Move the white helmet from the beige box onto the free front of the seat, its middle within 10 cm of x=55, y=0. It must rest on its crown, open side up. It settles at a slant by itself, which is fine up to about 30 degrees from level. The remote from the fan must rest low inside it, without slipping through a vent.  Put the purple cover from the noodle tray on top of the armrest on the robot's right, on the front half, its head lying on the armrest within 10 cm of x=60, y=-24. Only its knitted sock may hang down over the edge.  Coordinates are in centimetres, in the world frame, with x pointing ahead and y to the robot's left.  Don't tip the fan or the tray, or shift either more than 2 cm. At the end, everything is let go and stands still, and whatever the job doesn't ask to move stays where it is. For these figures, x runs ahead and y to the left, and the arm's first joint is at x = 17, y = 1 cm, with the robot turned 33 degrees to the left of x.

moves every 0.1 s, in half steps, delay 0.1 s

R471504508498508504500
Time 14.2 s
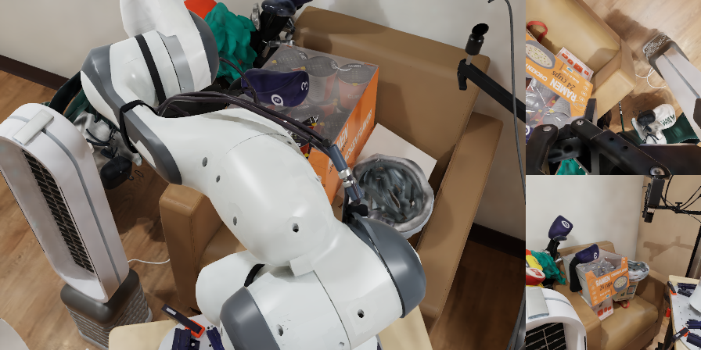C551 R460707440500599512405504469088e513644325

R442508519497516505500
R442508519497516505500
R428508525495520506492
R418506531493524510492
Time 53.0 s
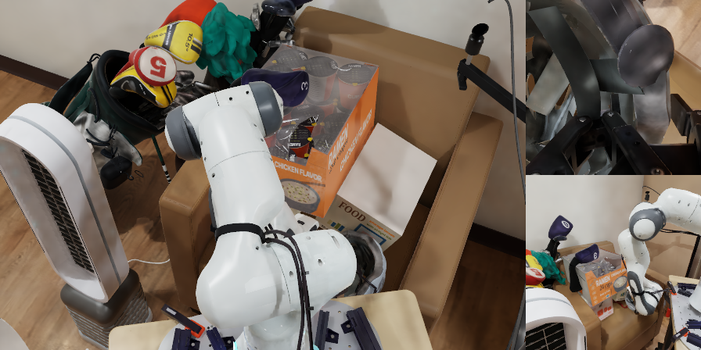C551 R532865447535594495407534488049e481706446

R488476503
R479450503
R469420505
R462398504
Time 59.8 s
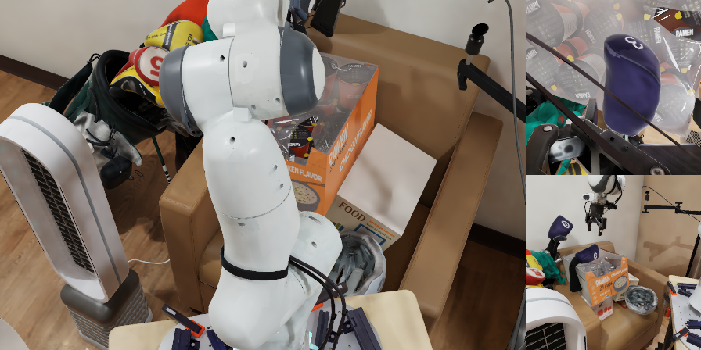C551 R514737525499599515475515404087e491639403

R498504495
R498504495
R497504496
hold
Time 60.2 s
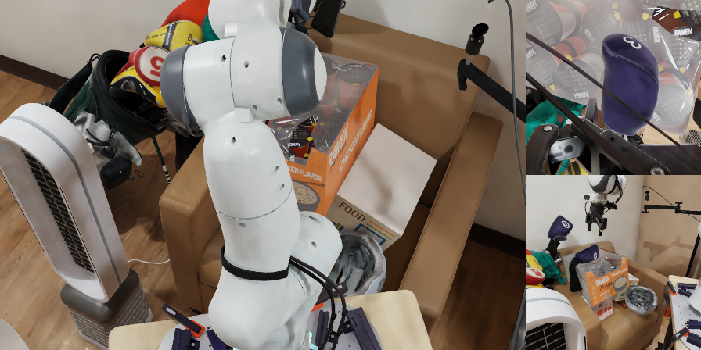C551 R514737524498599515475514404087e492639402

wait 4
R501524507
R497550514
R498574521499498497500
R503590530
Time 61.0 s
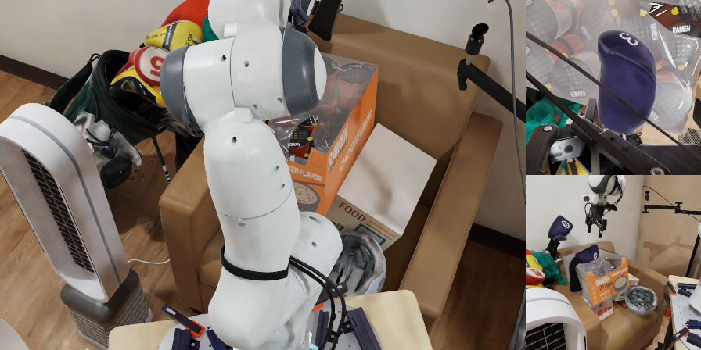C551 R512740524497599514474513404087e491640403

R509594531501496494500
R514590531501496494500
R516580528501496494500
R516570526
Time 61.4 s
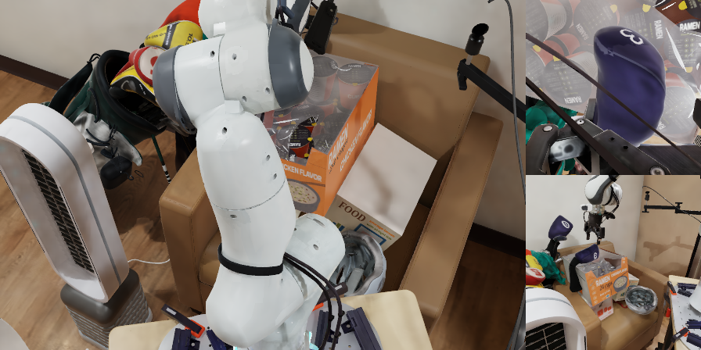C551 R510751526498599514474513404087e488643408

R517550524
R515544523
R515540523
R514538522
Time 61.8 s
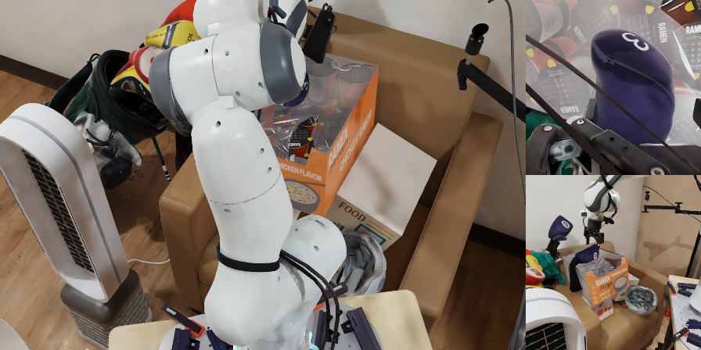C551 R511757527499599514474513404087e486646412

R515534520
R515534520
R515534520
R514536522
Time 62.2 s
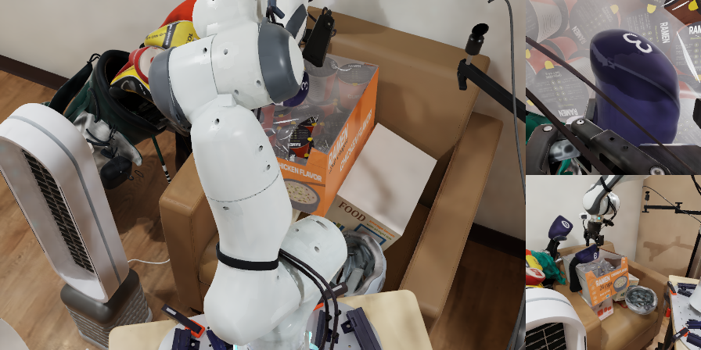C551 R511760527499599514474513404087e485647413

R515536520
R516534521
R515528520
R515524519
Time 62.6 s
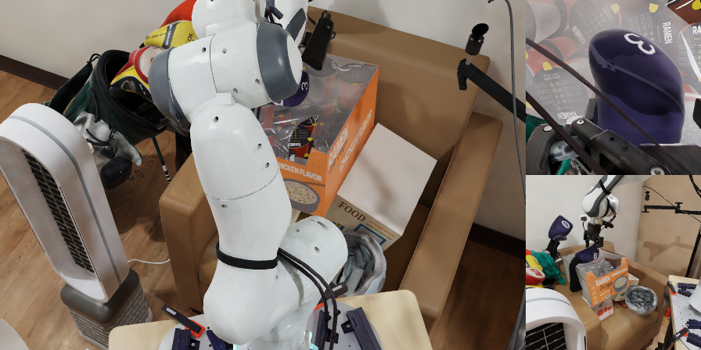C551 R511763527499599514474513404087e485648415

R514522518
R514520518
R514520518
R514520518
R514520516501496498460
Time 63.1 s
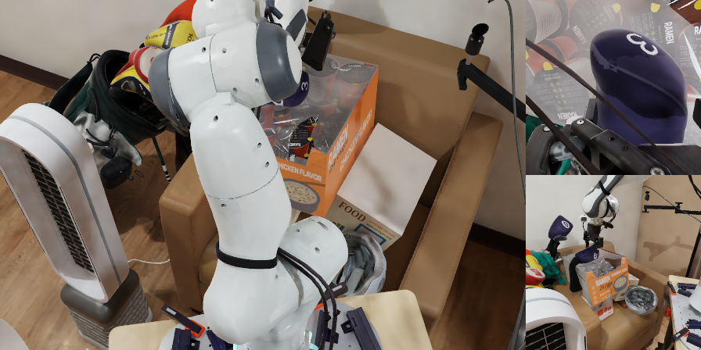C551 R511763528499599514475514404087e485648415

R512516512501498498460
R507508508500498500460
R501504503500500500460
R498506499498500499460
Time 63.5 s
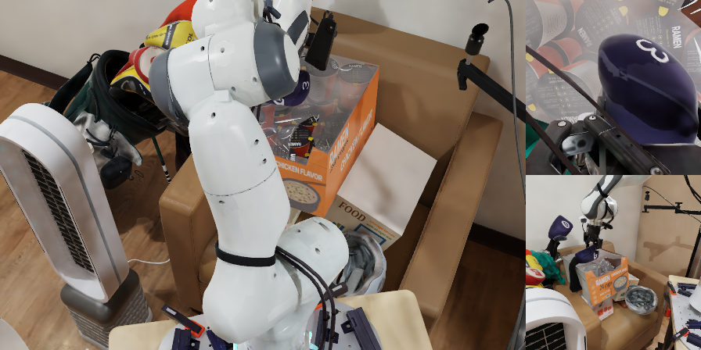C551 R513765530499599515476514404073e484650417

R499504497498500499460
R499504497498500499460
R499504497
R499504497
R499504497
R499504497
R499504497
R499504497
R499504497
R499504497
R499504497
R497504496
R497504496
R497504496
R497474496500510500490
R496444498501518498490
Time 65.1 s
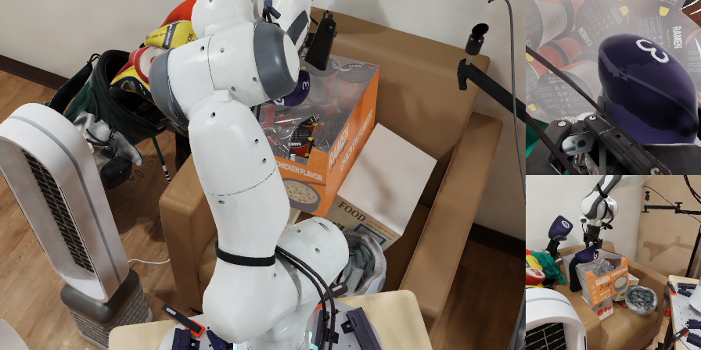C551 R513765530499599515476514404073e484650417

R495398497502532496490
R492356494503542495490
R486328489503548495490
R485316481504550497490
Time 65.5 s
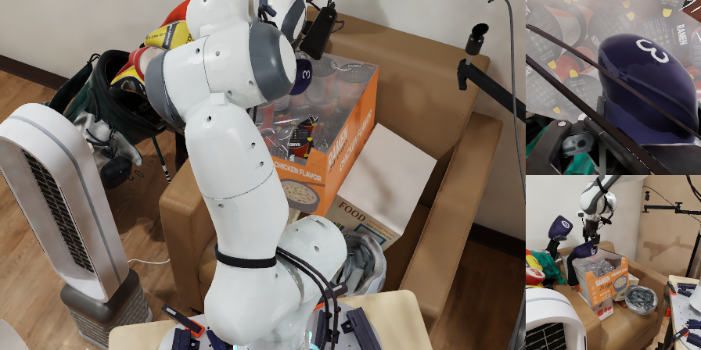C551 R513755533505598517464518408073e483648415

R493324472504554497490
R507336468504556497490
R525366459504558495490
R538392454503558493490
